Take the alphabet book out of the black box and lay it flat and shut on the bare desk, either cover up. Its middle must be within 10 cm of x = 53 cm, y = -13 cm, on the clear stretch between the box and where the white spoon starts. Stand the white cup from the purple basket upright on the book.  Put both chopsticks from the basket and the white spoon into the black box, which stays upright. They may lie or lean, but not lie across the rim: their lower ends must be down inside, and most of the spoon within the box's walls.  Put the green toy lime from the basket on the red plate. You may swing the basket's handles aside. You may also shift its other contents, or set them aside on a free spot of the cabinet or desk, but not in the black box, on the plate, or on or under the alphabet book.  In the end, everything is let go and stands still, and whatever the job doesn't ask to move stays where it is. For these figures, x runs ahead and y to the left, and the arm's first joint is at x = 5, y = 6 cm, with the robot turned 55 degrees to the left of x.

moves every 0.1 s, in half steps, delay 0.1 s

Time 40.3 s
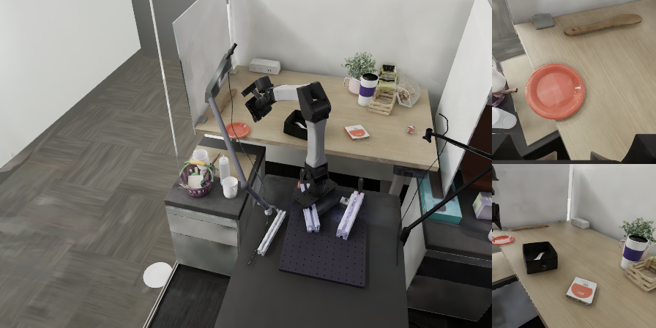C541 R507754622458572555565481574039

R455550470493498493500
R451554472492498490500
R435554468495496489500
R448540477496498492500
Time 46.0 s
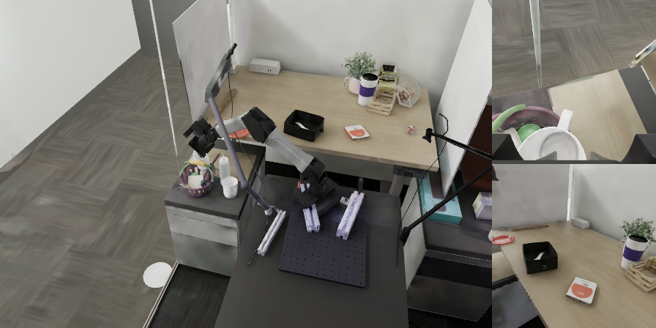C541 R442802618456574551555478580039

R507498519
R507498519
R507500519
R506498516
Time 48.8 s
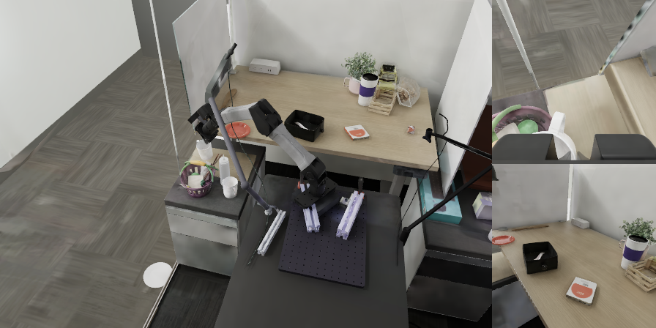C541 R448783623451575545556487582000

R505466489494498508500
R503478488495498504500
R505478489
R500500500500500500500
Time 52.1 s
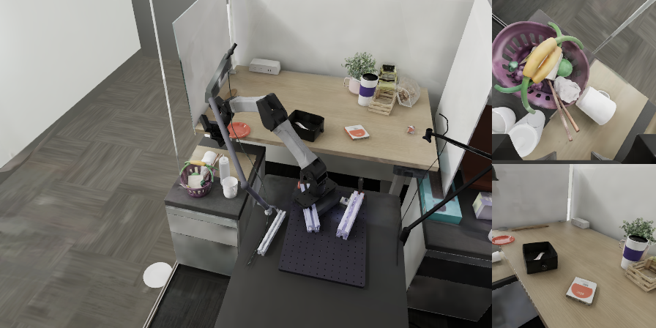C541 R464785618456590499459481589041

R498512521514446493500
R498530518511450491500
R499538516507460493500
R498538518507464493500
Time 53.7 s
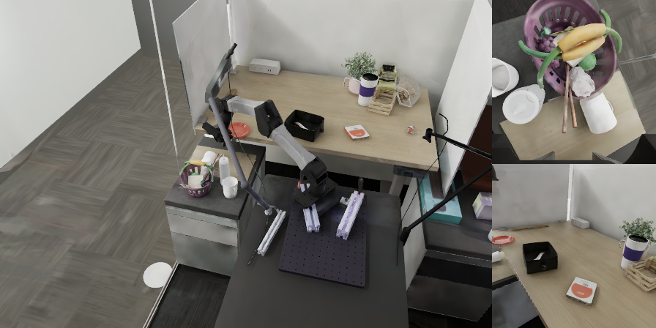C541 R464790621466593488424480562043

hold
hold
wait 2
R493514486
R486530471
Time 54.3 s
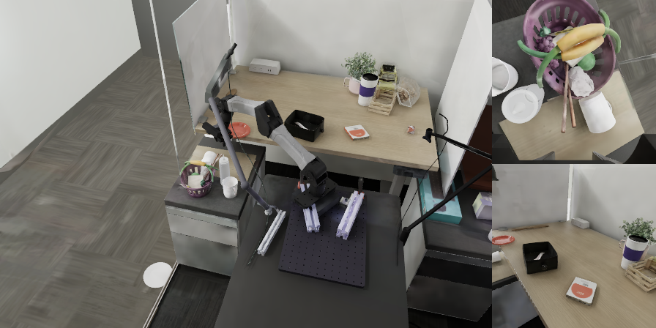C541 R464789622465593489424479562043

R487544462499500497493
R491538456496500495493
R481520471
R481516485
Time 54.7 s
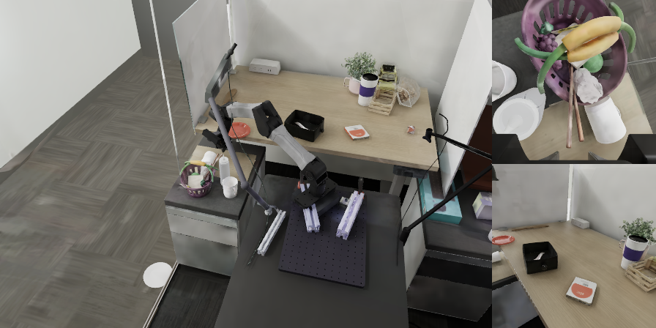C541 R463798619466593488424480562037

R489526495500502500500
R492534502
R493532500498504499500
R495526504497504501500
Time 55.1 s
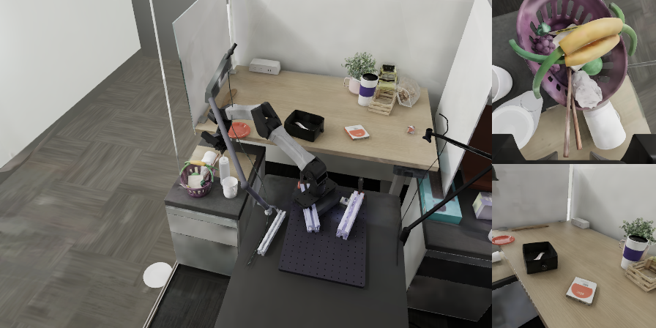C541 R462802619466593488424480562037

R496516507496506502500
R496512507495504504500
R499510504495504504500
R504514505493506503500
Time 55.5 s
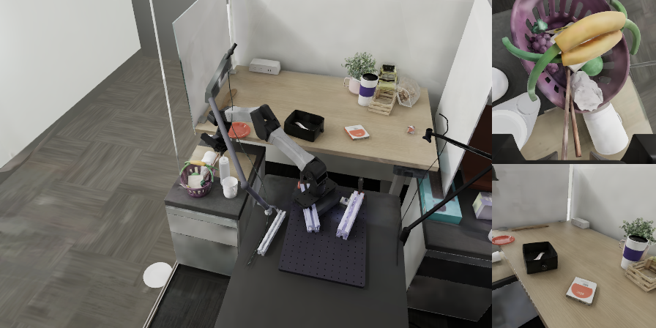C541 R461804620464593487424480562037

R504516505493506503500
R504520505493504503500
R502516501494504501500
R501510498
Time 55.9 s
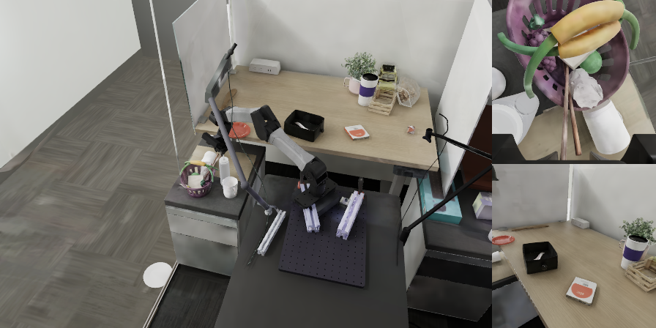C541 R462806622463592486426480564037

R499504497
R498502496
R499502497
R499502497
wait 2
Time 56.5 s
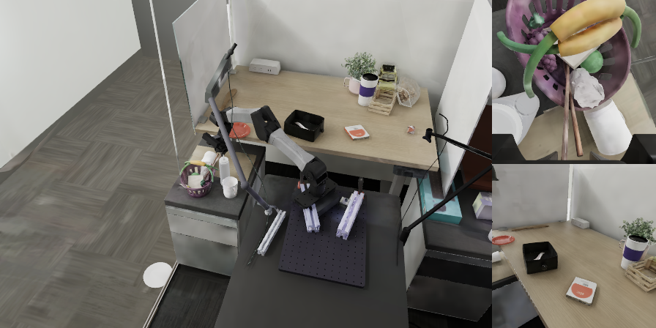C541 R462807621463592485426480564037

hold
R497508498500496500500
R495512497500492500500
R495518497502488501494
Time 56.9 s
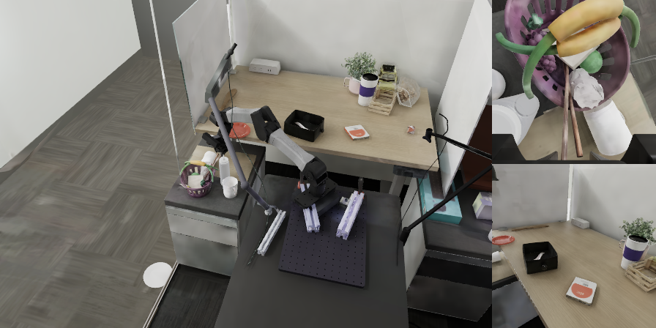C541 R462807621463592485426481565037

R493518496503484499494
R492512497504486501500
R494506498504488501500
R494500498503492502500
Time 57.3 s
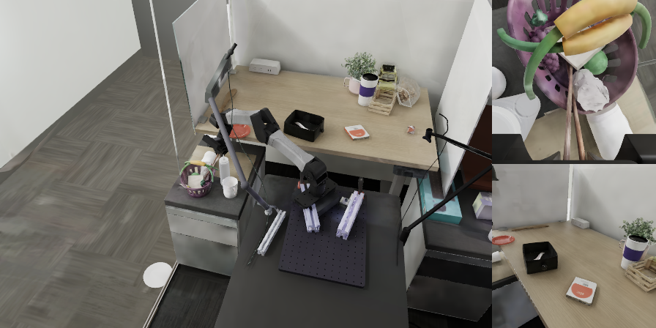C541 R462810621464592484424481562030

R494500498502492501500
R495500497502494501500
R495500497502494501500
hold
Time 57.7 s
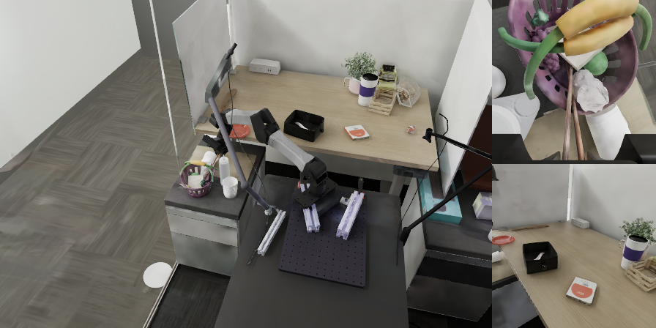C541 R461809621463592483423480561030

hold
hold
R501502498501498498469
R503502499500500500469
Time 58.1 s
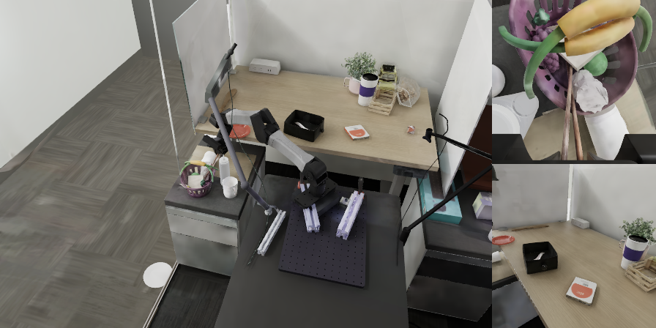C541 R461809621463592483422480559016

R503502499500500500484
R504500498499500497491
R504498498499500497491
R504496501501500498491
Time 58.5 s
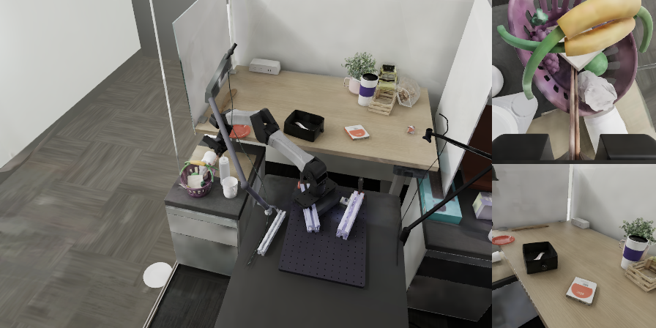C541 R461810621463591483422479559009

R499476497509500497491
R499458490519500493491
R502440479530502487491
R501424474540502483491
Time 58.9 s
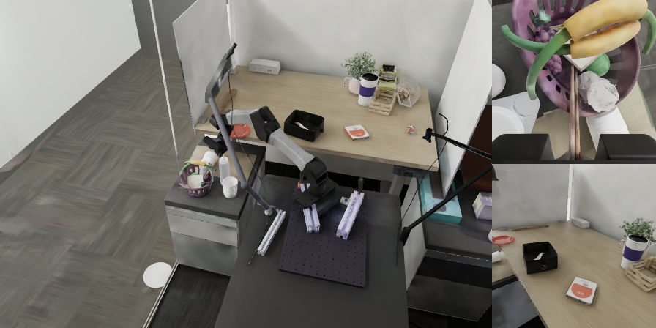C541 R462809619465593487421478557009

R501410474545506482491
R504404479545510482491
R509394489537524491491
R512382501531536501491
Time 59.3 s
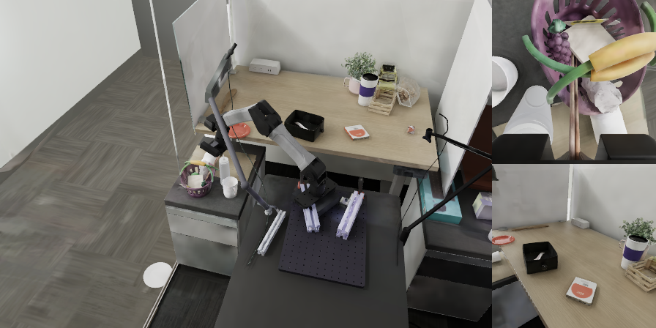C541 R463800613475597505418476553009

R517384514516546513491
R513390523503550524491
R512400522494552530491
R513410521486552532491
